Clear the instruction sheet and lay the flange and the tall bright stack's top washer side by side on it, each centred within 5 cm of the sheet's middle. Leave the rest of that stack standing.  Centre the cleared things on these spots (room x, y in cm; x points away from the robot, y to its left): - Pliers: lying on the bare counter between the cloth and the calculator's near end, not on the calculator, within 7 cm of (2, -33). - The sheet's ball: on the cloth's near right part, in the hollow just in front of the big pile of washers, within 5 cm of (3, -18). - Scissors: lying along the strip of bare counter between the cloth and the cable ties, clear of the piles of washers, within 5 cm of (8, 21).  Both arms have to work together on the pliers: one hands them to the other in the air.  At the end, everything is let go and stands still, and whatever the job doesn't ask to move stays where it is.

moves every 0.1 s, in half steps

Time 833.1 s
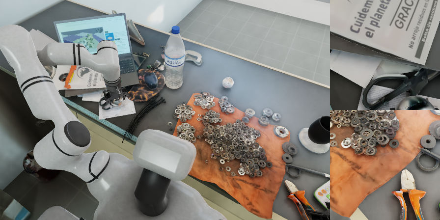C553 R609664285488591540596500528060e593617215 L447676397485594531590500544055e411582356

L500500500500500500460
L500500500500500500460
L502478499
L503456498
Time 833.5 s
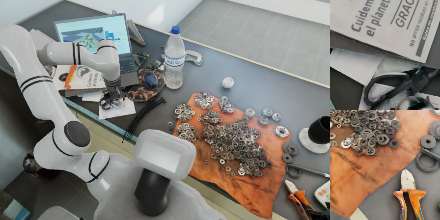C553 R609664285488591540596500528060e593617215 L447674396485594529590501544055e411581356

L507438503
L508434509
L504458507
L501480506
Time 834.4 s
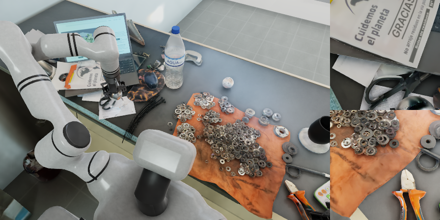C553 R609664285488591540596500528060e593617215 L448665396485594530590500544055e411577354

L502496503
hold
hold
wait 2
L519500488500506500490
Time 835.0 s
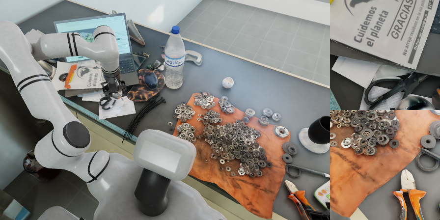C553 R609664285488591540596500528060e593617215 L449665396485594531590500544055e412577354

L536498478500514500490
L556498465500524500490
L562500459498526501490
L562500459498526501490
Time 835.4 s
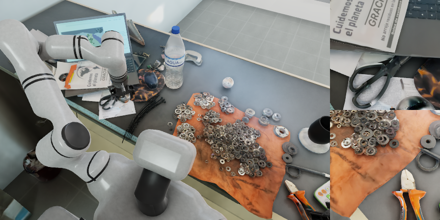C553 R609664285488591540596500528060e593617215 L459664390489594533595500530055e416578357

L563500461500526500490
L564500458500526500490
L562500459498526501490
L564498458498526501490
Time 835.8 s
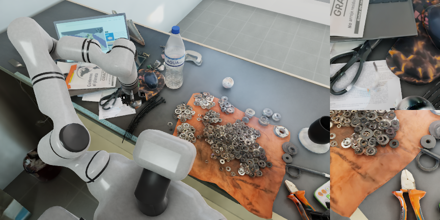C553 R609664285488591540596500528060e593617215 L471664383495594534599500514055e423579361

L564498458500526500490e549516526
L564500458500526500490e550516523
L559502459498526501490
L561500458498528501490
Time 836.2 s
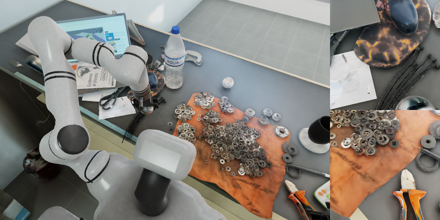C553 R609664285488591540596500528060e593617215 L484663376501594534600500497055e433580365

L559500459498526501490
L562500459500526500490
L562500459501526502490
L560500460501524502490
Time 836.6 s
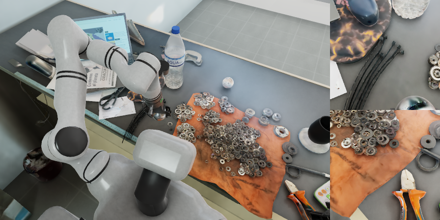C553 R609664285488591540596500528060e593617215 L496663368507594534598500480055e444581366

L560498460498524501490
L562498459498526501490e559514501
L559500462500526500490e558516499
L558502457500526500490
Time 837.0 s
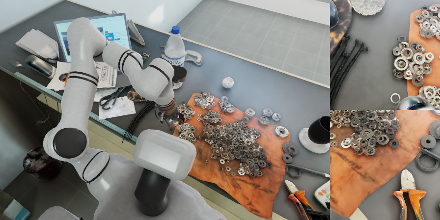C553 R609664285488591540596500528060e593617215 L508662361513594532593500463055e455583366

L558502453501526502490
L557502455501524502490
L556506454498524501490
L558506453498526501490
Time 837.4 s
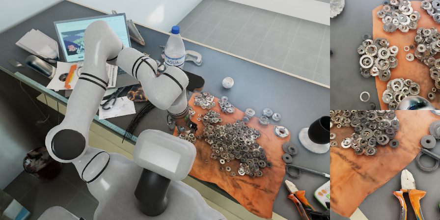C553 R609664285488591540596500528060e593617215 L519662352518594529585500448055e466584363

L555506452500526500490
L555506452500524500490
L554506450500524500490
L555506452500524500490
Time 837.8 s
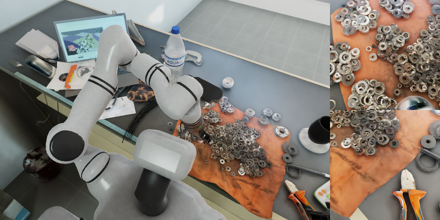C553 R609664285488591540596500528060e593617215 L531663343523594526575500434055e475585359

L552506451500526500490e547518478
L557506451500526500490e546520476
L554508450498524501490
L554506450498522501490
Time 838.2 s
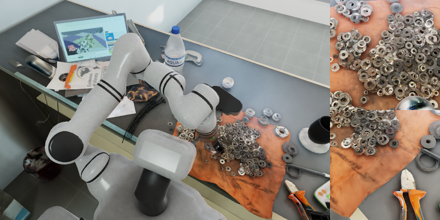C553 R609664285488591540596500528060e593617215 L542664334527594522563500422055e483588354

L556506449500524500490
L554506450500524500490
L552506451500524500490
L555506452500524500490
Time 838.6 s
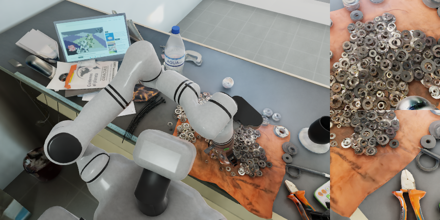C553 R609664285488591540596500528061e593617215 L553665325530594517548501412055e490589348

L555506452498524501490
L554510450498524501490
L556512449499526498490
L545512456499522498490
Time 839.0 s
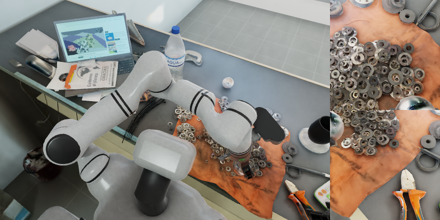C553 R609664285488591540596500528061e593617215 L563666316532594512532501405055e496592341

L538526462498526501490e521532480
L537540465498532501490e519542486
L529546470497526499490
L520540478497518499490
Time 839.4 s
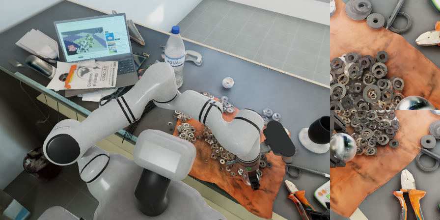C553 R609664285488591540596500528061e593617215 L570672311534594506515501401055e499597339

L510526489498510501490
L504514495
L501506497500500500514
L499504498500500500508
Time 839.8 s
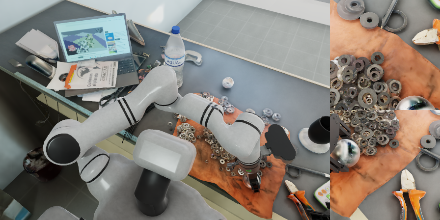C553 R609664285488591540596500528061e593617215 L571675310534594504511500401057e500599338

L498502497500500500507
L497504495
L498504497
L497504499
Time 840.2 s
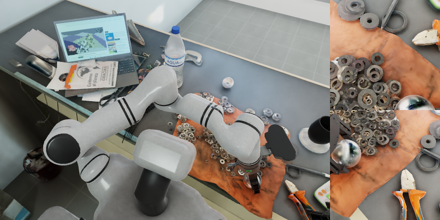C553 R609664285488591540596500528061e593617215 L571675310534594504511500401061e500599338

hold
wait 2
L494490499
L492478498
L488460500
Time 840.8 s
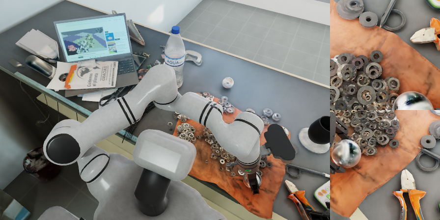C553 R609664285488591540596500528061e593617215 L569673309534594504511500401061e499598339

L486448499
L487452501
L489462502
L494480501
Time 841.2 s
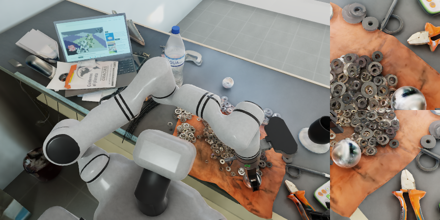C553 R609664285488591540596500528061e593617215 L567665309534594504511500401061e498593339

L500492500
hold
hold
L483498515498494501500
L466496528497488502500
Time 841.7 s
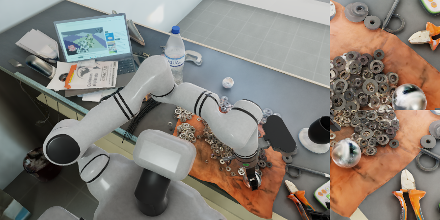C553 R609664285488591540596500528061e593617215 L565665310533594504514499401061e497593341

L451496542497484502500
L445496548497482502500
L443496549498482504500
L443496549498480504500
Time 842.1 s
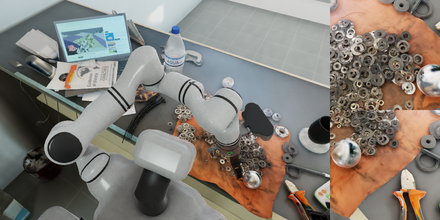C553 R609664285488591540596500528061e593617215 L554665319531595506526498404061e490592350

L443496549497480502500
L445496548497482502500
L443496549498482504500
L443494549496480505500e457512536
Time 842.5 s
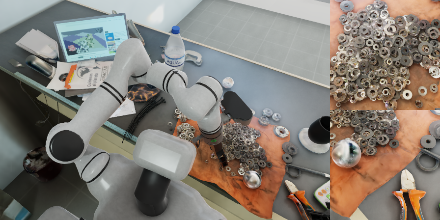C553 R609664285488591540596500528061e593617215 L542664327527596507539496408061e482592357

L445496548495480503500e455514535
L443498549497480502500
L439498549498480504500
L443496549498480504500
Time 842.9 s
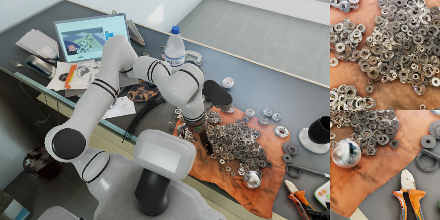C553 R609664285488591540596500528061e593617215 L531664336524597508551495414061e472594364

L443496549497480502500
L442496550497480502500
L442498550498480504500
L443498549498478504500
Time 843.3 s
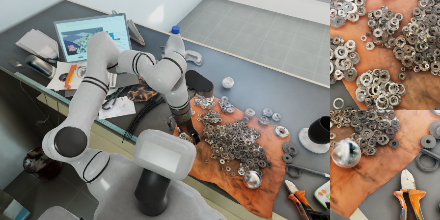C553 R609664285488591540596500528061e593617215 L520663345521597509562494422061e461594368

L441496548495478503500
L441496548495480503500e441514515
L438500548498480504500e442514510
L435504543498480504500
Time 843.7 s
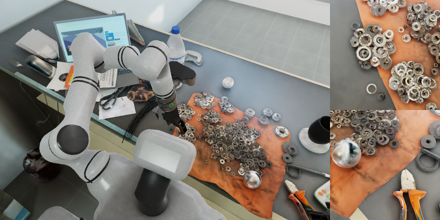C553 R609664285488591540596500528061e593617215 L508663354517598508572493431061e450596370

L438504541498480504500
L434506538496478505500
L432508535496478505500
L431508533498480504500
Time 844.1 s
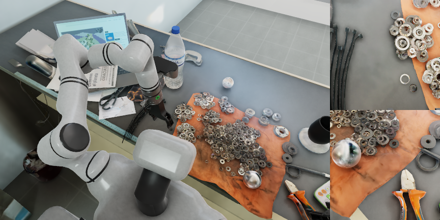C553 R609664285488591540596500528061e593617215 L496664361514599508582493443061e437597370

L431508533498480504500
L429508534496480505500
L431510533496480505500
L430510531496478505500
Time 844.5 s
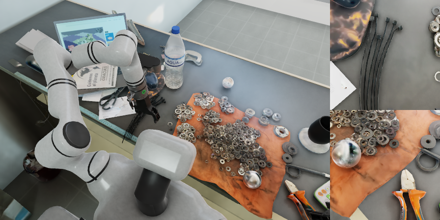C553 R609664285488591540596500528061e593617215 L483666367510599507588494454061e425598368

L428508532496478505500
L430508531497478502500
L430508531497478502500
L430510531496478505500e452508476
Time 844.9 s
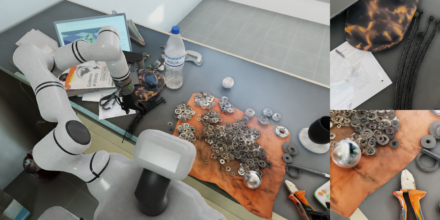C553 R609664285488591540596500528061e593617215 L469667373507600505594495466061e413599363

L433510532496478505500e460508478
L432510530496478505500
L427508531496478505500
L430508531496478505500
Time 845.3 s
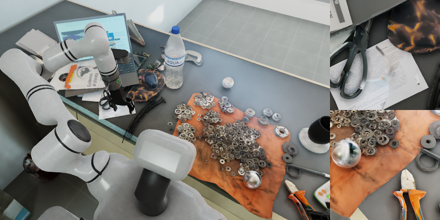C553 R609664285488591540596500528061e593617215 L456669379504600503598497480061e406599358

L433508529496478505500
L441508527498482504500
L450506522499486503500
L459504518498488501500
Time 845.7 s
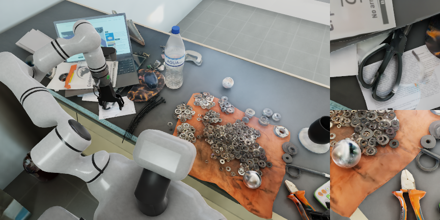C553 R609664285488591540596500528061e593617215 L446670383501600501600499490061e402599355

L469502514498490501500
L475502513498490501500
L479502511498494501500
L480502510499494503500
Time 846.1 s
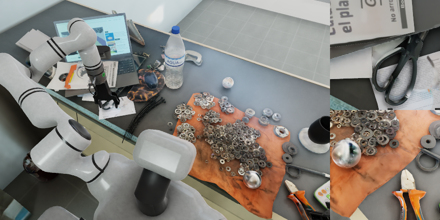C553 R609664285488591540596500528061e593617215 L442671385501600500600499495061e400599354

L484502508499494503500
L484502508
L484500508500496500500
L485500507
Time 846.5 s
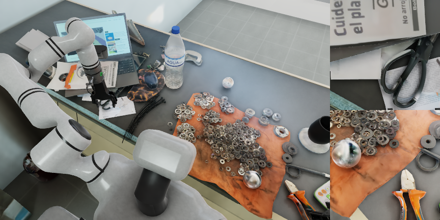C553 R609664285488591540596500528061e593617215 L439671386500600500600500498061e400599353

L491500505
L495500503
hold
hold
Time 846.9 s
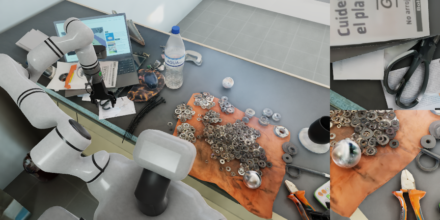C553 R609664285488591540596500528061e593617215 L438671387500600500600500498061e400599353

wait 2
L500504504
L500510507
L500510504
L502512503
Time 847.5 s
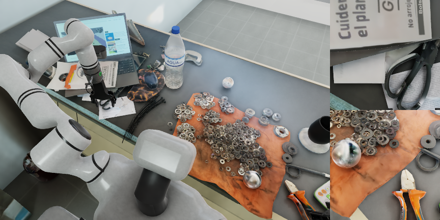C553 R609664285488591540596500528061e593617215 L438673388500600500600500499061e400600353

L501514506
L502512503
L503510505
L503512505
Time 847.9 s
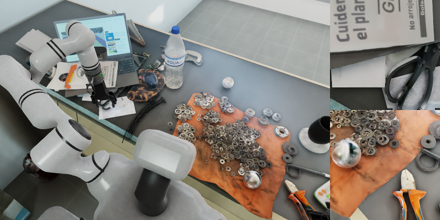C553 R609664285488591540596500528061e593617215 L438675389500600500600500499061e400601354

L503510505
L503512501
L503514501
L502514499
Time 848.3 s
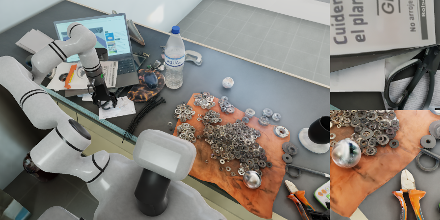C553 R609664285488591540596500528061e593617215 L438677390500600501600500499061e400603354

L501512497
L501512497
L501514497
L501514497
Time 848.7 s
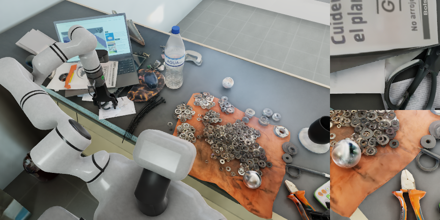C553 R609664285488591540596500528061e593617215 L438679390500600501600500499061e400604354

L501510497
L501504497
L501502497
L501502497
L501504497
L501504497
L500500500
hold
L500498500
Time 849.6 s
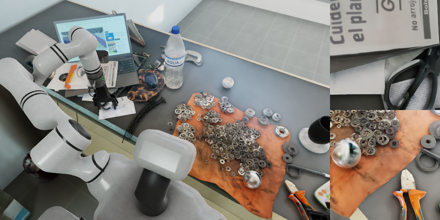C553 R609664285488591540596500528061e593617215 L438679390500600500600500499061e400604354

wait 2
L500498500
L500496500
L500496500500500500460
L500496500500500500460
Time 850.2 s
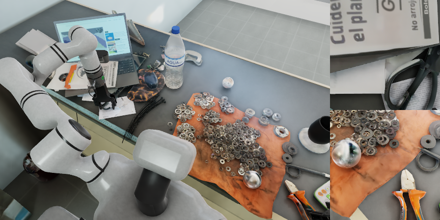C553 R609664285488591540596500528061e593617215 L438679390500600500600500499043e400604354

L500498500502500499460
L500500500500500500465
L500500500500500500465
L500500500500500500465
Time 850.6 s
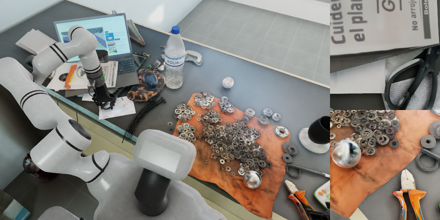C553 R609664285488591540596500528061e593617215 L438679390500600500600500499036e400604354

L500496500
L502492499
L500494500
L501496502
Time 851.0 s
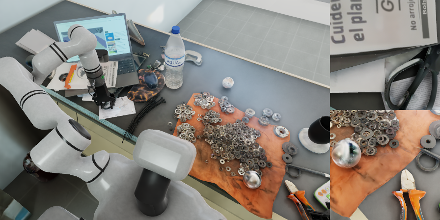C553 R609664285488591540596500528061e593617215 L438678390500600500600500498036e400603354

hold
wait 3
L496498493
L492500484
L486502469
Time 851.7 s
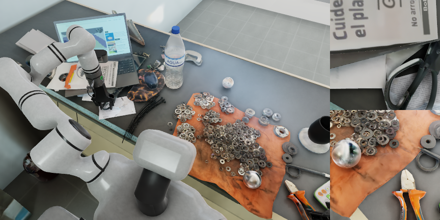C553 R609664285488591540596500528061e593617215 L437678388501600500600499498036e399603352

L483502461
L478500457
L478500457
L477502455
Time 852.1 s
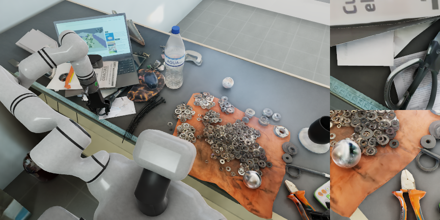C553 R609664285488591540596500528061e593617215 L434677380501600501600499498036e393601346

L477504455
L481498458
L486490462
L496476470500498500490
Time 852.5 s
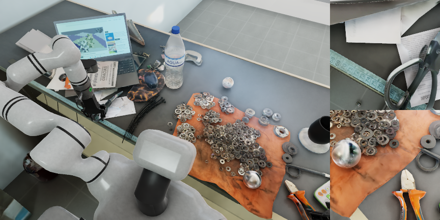C553 R609664285488591540596500528061e593617215 L432675372501600501600499499035e390598340

L502464473501496502490
L522466475499496503490
L538474474
L557486479500500500490
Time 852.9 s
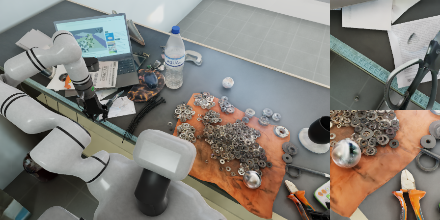C553 R609664285488591540596500528061e593617215 L437670367500600500600500503035e392593342

L567496482
L572498484
L575498484503504498490
L578500482
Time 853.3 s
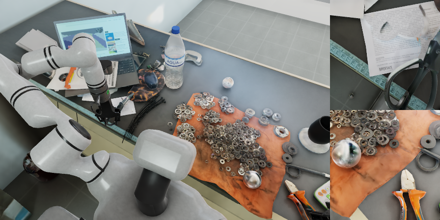C553 R609664285488591540596500528061e593617215 L450670363500600500600500505035e400592351

L578500482502504499490
L580498481
L579500479502504499490
L577500481
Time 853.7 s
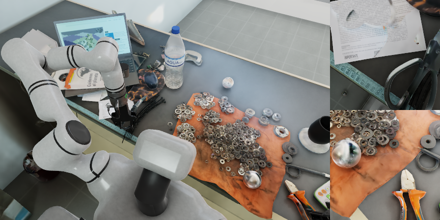C553 R609664285488591540596500528061e593617215 L465670359499600500600500506035e413593361

L575504480501502497490
L576508479
L563508480
L559520478499502498490
